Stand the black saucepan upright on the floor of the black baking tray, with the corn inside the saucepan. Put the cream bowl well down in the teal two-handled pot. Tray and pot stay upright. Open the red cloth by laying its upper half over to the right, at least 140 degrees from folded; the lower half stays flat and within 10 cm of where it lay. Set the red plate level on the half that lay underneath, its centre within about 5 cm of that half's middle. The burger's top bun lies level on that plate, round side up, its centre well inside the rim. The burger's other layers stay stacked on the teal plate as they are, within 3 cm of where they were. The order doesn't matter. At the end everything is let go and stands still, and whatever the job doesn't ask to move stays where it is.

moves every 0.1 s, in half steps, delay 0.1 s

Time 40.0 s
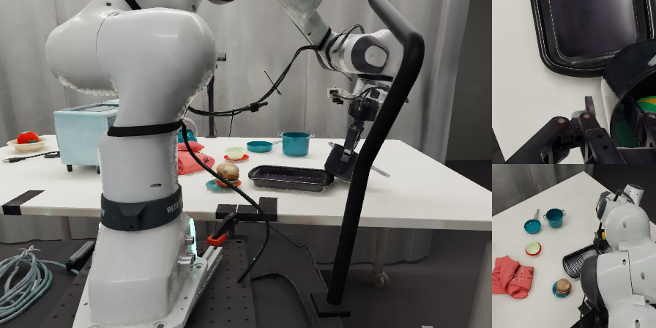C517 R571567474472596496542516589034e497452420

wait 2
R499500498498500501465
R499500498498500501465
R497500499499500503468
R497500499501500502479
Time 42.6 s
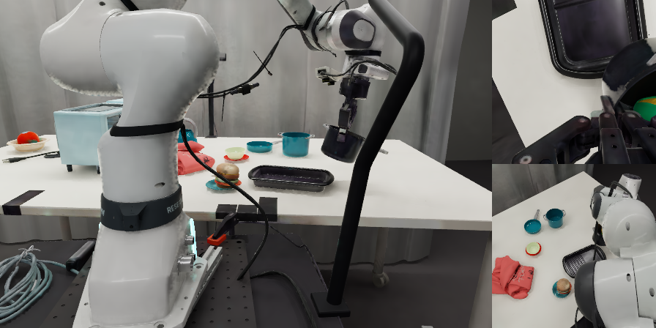C517 R564552475484599494546513588005e486439414

R382490477507508474495
R386492472506508475495
R388498471507508477495
R395502471507506477495
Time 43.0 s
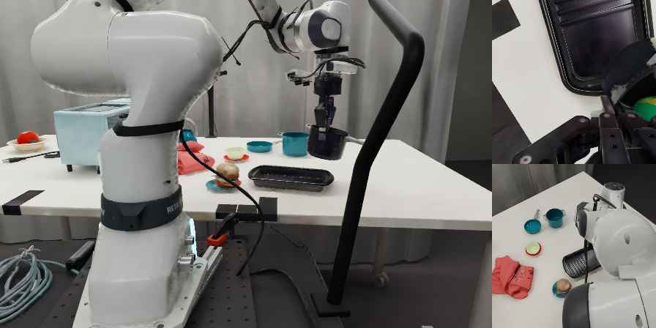C517 R551552474498600493551507586005e475431407

R406506474509506480495
R418506478508504483495
R438504480510504489495
R452504483509502492495
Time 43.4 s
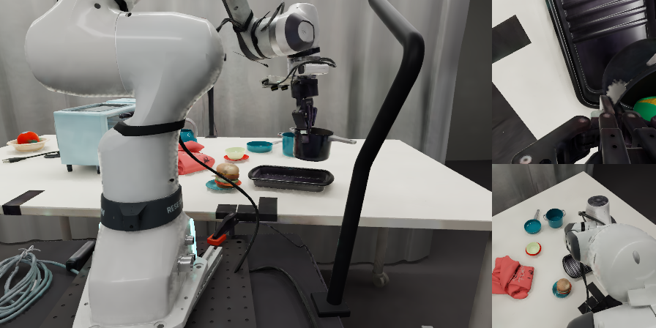C517 R540553473508599493553502585005e470426400

R460506485508502495495
R465506486508502495495
R466508491507500496495
R467506492507500496495
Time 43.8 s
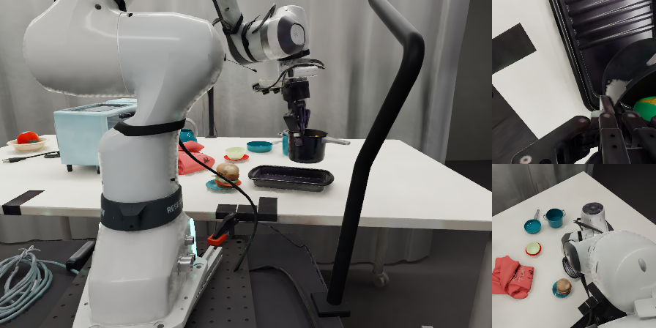C517 R537555472511599494554499584005e469424397

R467506492507500496495
R468506494507500496495
R471504492507500496495
R476500491506500499495
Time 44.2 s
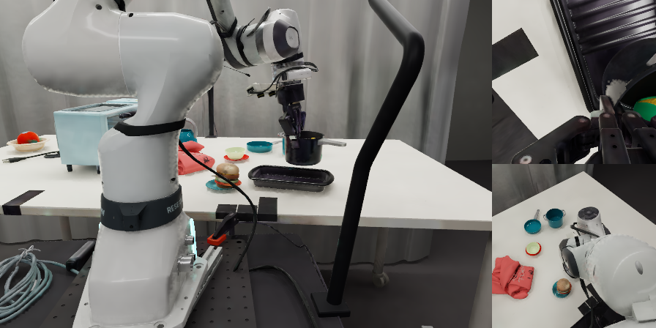C517 R535557471514599493555498584005e468424397

R481498493507500500495
R484494493507500500495
R485494495507498500495
R485494495507498500495
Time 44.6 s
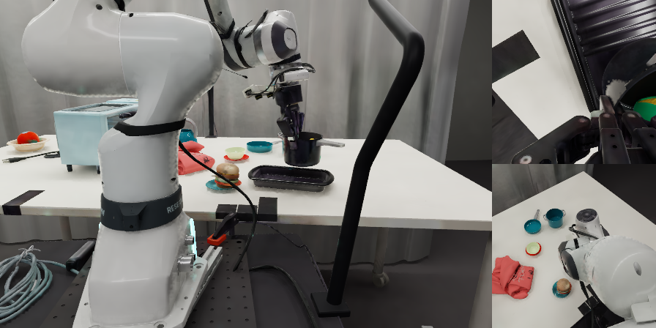C517 R534557471514599494555497584005e468424396

R484496493506498501495
R488496496
R493498497
hold
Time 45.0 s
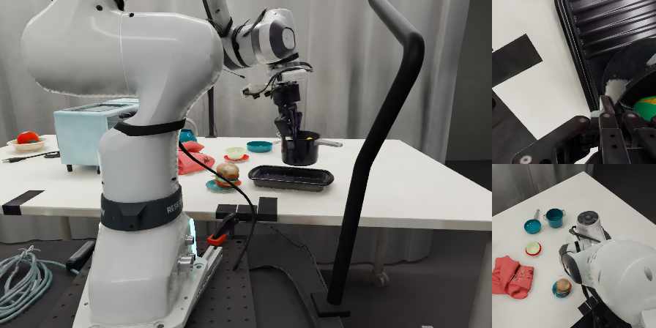C517 R532556470514599496554496584005e468423394

hold
R504502502
R504502502
R504502502
R504502502
R504502502
R504502502
R504502502
R504502502
R504502502
R504502502
R504502502
R504502502
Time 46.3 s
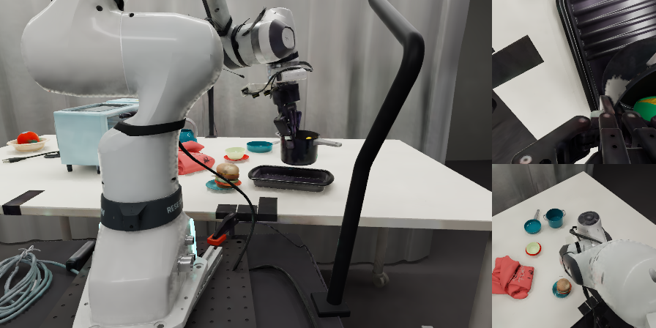C517 R532556470514599497554495584005e468423394

hold
hold
hold
hold
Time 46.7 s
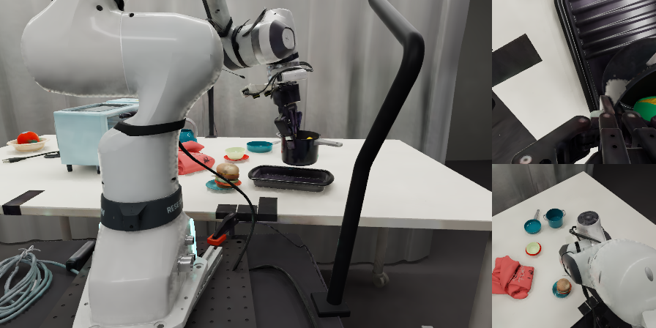C517 R533556471514599496554495584005e468423395

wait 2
R502508499
R505520497
R508538497
R511550498
R511550498
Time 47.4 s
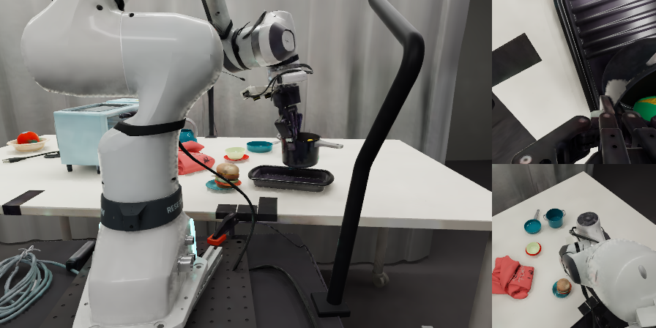C517 R533559470515599496555496583005e468424397

R509548499
R504542500
R503534501
R502528503
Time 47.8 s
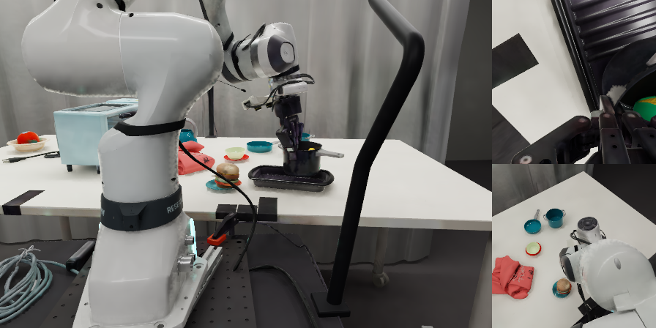C517 R534565470515599495555496583005e467426402

R502526503
R502524503
R502524503
R504522502
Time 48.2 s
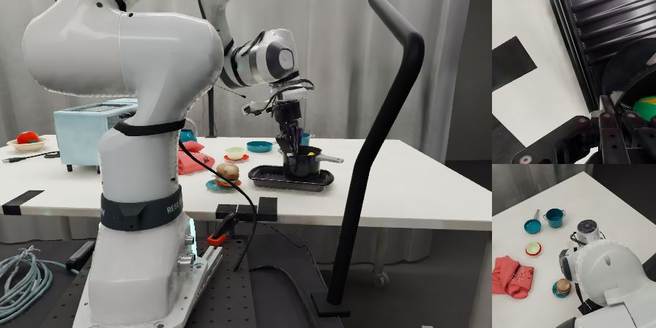C517 R534569470515599495555496583005e467428404

R504516502
R504510502
R502506503
R500504504
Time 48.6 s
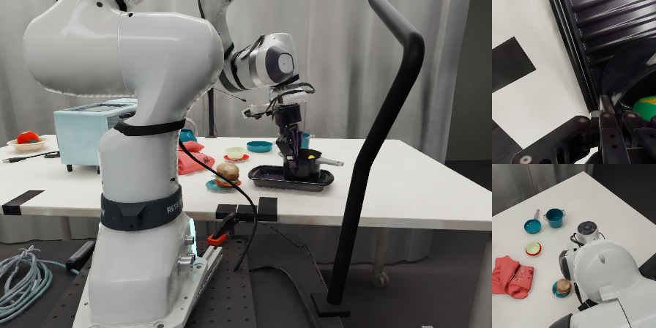C517 R534570470515599495555496583005e467429406

hold
hold
hold
hold
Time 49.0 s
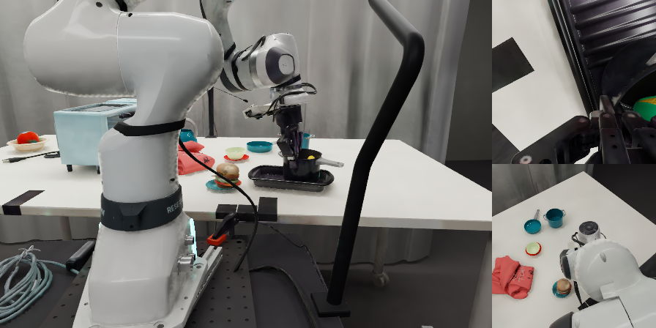C517 R534571470514599496554496584005e468429406

hold
hold
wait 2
R502500499500502500525
R500500500500502500525
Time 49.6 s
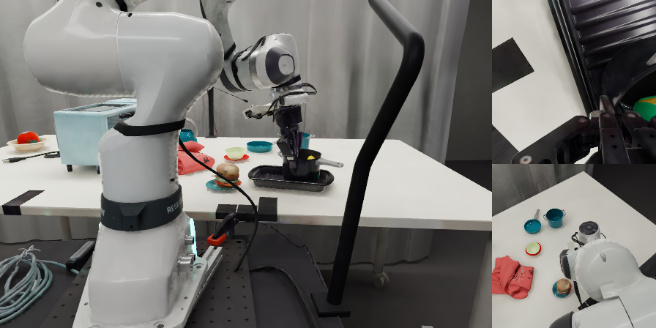C517 R534571470514599496554496584006e468429406

R499500498500502500524
R501500497500502500514
hold
hold
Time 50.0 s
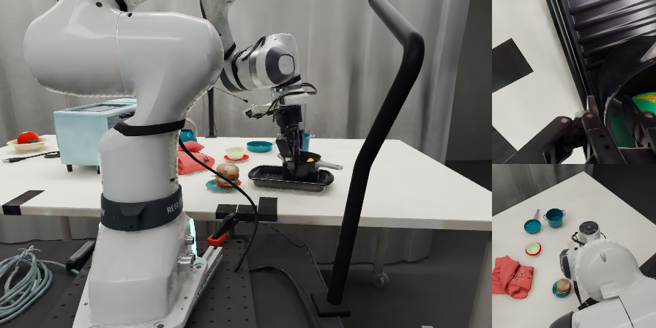C517 R534570471514599497554495584030e468429406

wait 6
R499482498
R497462499
R495440503500490500500
R490420506503482501500
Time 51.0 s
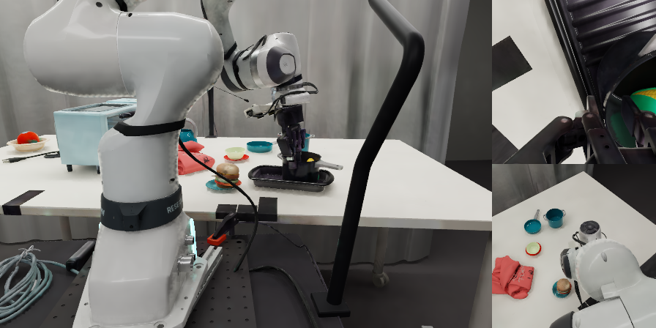C517 R536569470515599497555494584030e468428404

R484424508503478501500
R482434504504478502500
R475450516502474503500
R467460527502472503500
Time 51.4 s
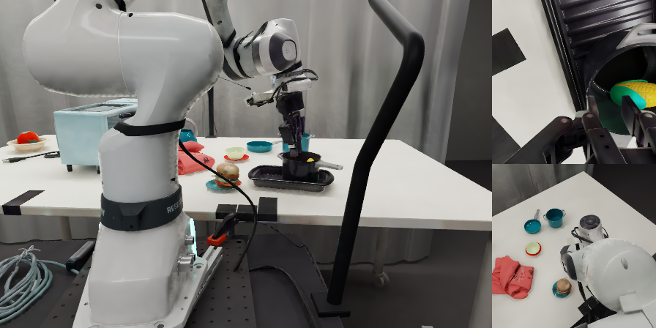C517 R536560474516599501548491587030e468425399

R464470537504460502500
R463474547506452501500
R466478552510446501500
R470482554513442502500
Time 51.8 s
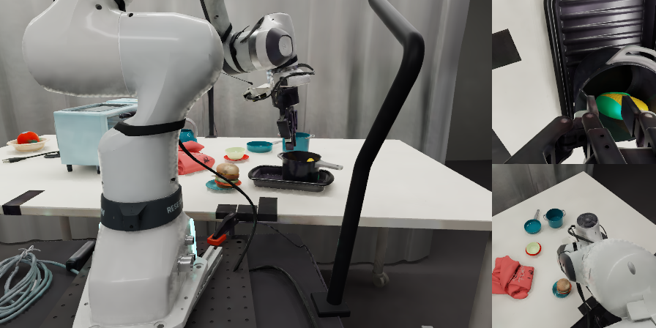C517 R532558480515599506531489595030e468424398

R474484554514442500500
R477486554513442499500
R476486560513442499500
R475488565513440499500
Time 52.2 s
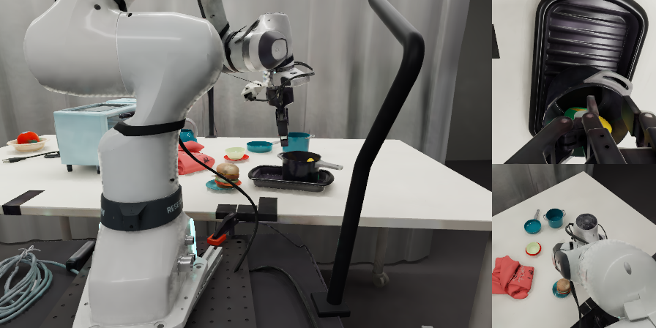C517 R528557487512598516504483598030e468425398

R474490572515440498500
R476494576514440496500
R479500579514442496500
R479502579511442495500
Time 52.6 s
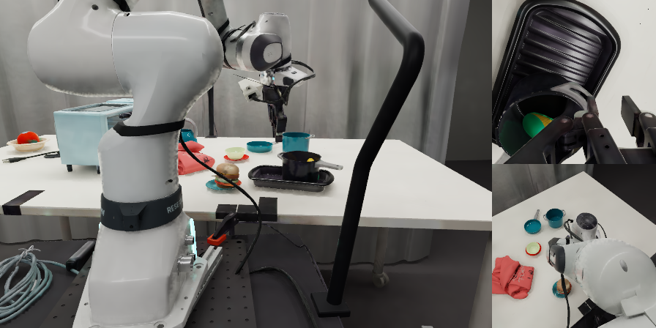C517 R523555497506596526477476594030e469426400

R478504582511442495500
R479502584514442496500
R477502585514440496500
R476502583512440497500
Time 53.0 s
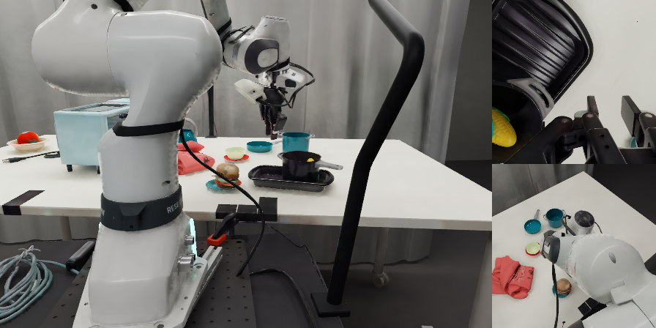C517 R519555508500594533453470583030e471428404

R475502581512440497500
R474502582512440500500
R472502581512440500500
R474502580513440502500
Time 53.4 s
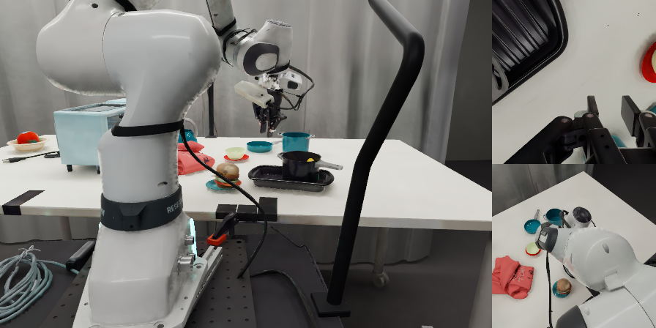C517 R516555518491592538432467565030e474432409

R475502577514440500500
R475504574514440500500
R475504570514440500500
R476506567514440500500
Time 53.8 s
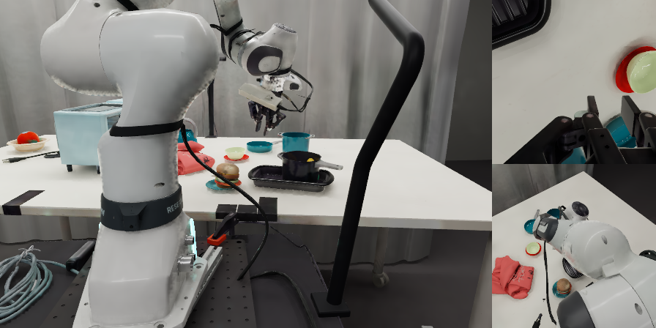C517 R512556527481590539417464542030e478436413

R476508567514444500500
R477508566513452502500
R479508560510458501500
R482506551508468502500
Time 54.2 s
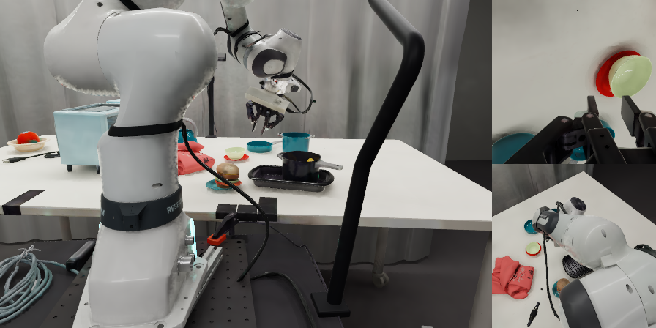C517 R509557535473588539409463520030e481441417

R486508542507472500500
R488508533506476501500
R489510528504478500500
R490508525503480501500
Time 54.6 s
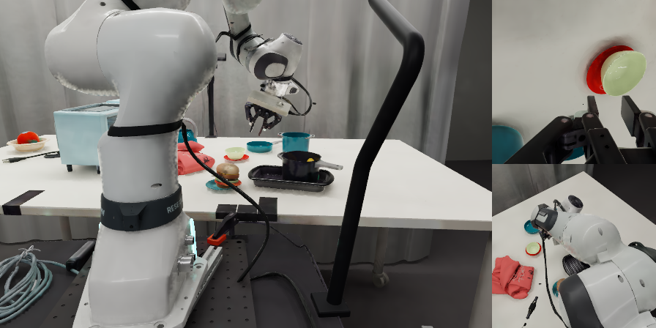C517 R508558540469587539408462510030e483445421

R491508524503480501500
R490508522503480501500
R493508519503482501500
R496506512502486499500
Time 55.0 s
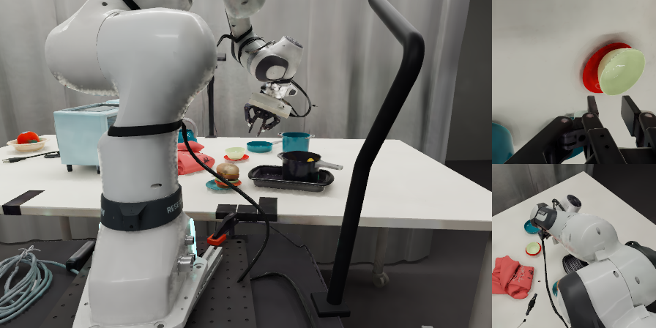C517 R506560542466586538408462505030e484447422

R498502508502488499500
R498500504500490500500
R498498504500490500500
R497496502500490500500
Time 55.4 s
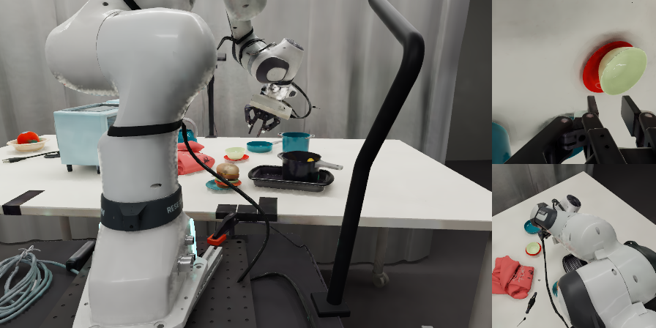C517 R506560543466586538408462503030e485448423

R497498502499492498500
hold
hold
hold
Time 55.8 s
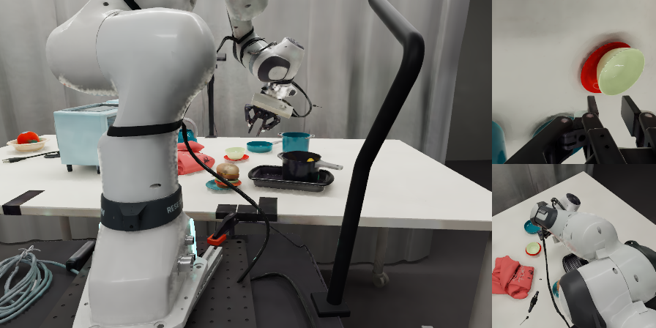C517 R506560543465586537407462500030e486449423

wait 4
R494512506
R489526512
R478550521
R473564529
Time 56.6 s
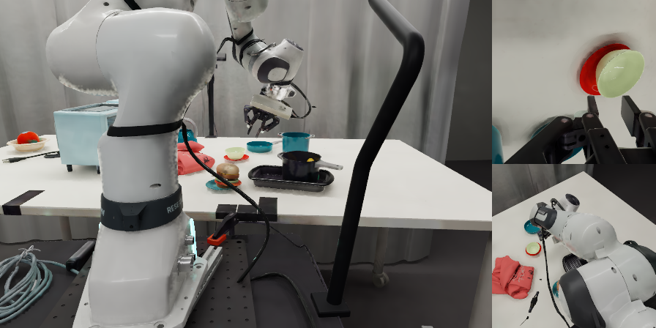C517 R504562544464586536408461499030e486451425

R477560531
R481556533
R487546532505504497500
R490538530505504497500
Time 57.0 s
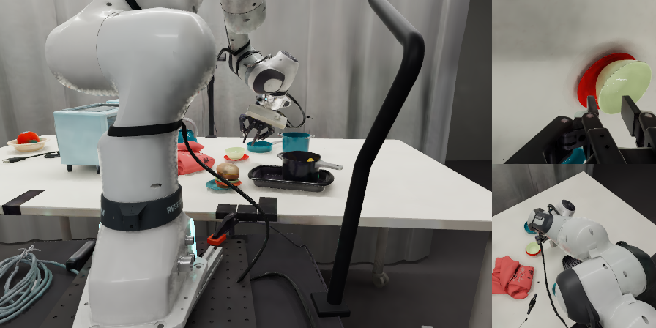C517 R500571546463586535408461499030e486456428

R492532529505504497500
R494526525503504498500
R493522523502504496500
R495520522502504496500
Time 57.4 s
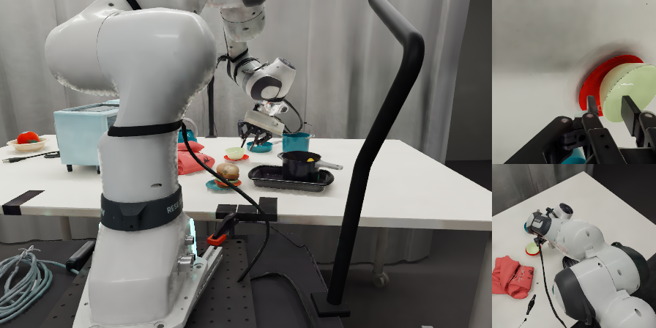C517 R499575548463586535408461499030e486459430

R494520520504504495500
R496520519502504496500
R496518517502504496500
R498512515502504496500
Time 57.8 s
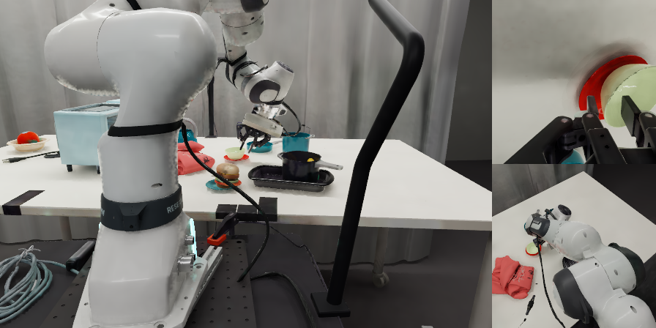C517 R498578550463586535408461498030e486461431

R501508513502506496500
R502504511502506496500
R502502511502506496500
R501502509502506496500
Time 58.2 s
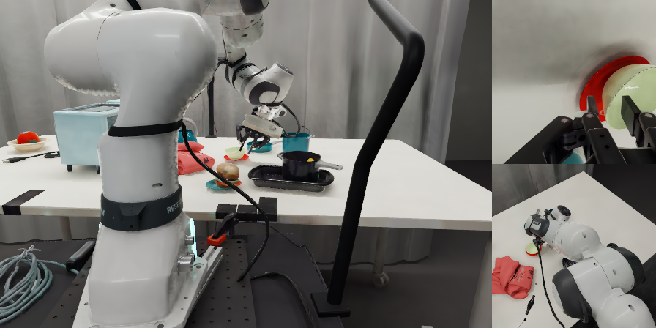C517 R498578550463586535408461498030e486462432

R500502507
R498502504
hold
hold
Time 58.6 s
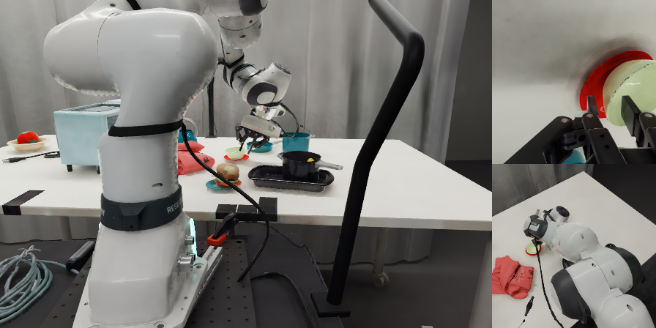C517 R498578552465586537407463500030e485462432

R504500495
R504500495
R501500494
R498500497
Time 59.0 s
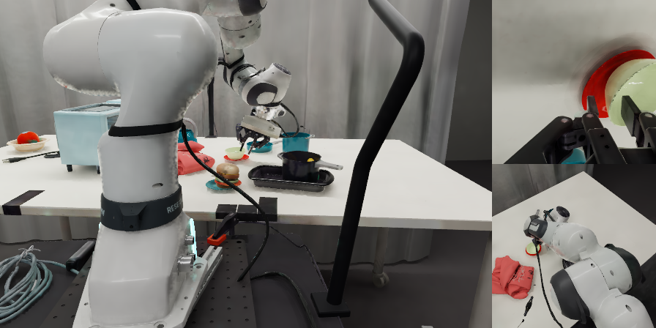C517 R498579552466586537407463501030e485462432

R496500498
R496500498
R498498497
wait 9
R499498498501498502470
R499498498501498502470
R499498498501498502473
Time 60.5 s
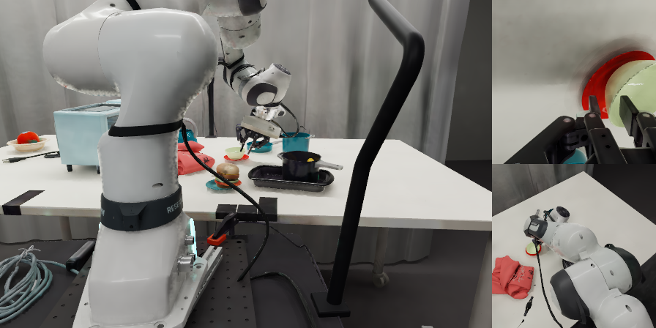C517 R498579551466586537407463501016e485462432

R499498498501498502483
R499498498501498502494
hold
hold
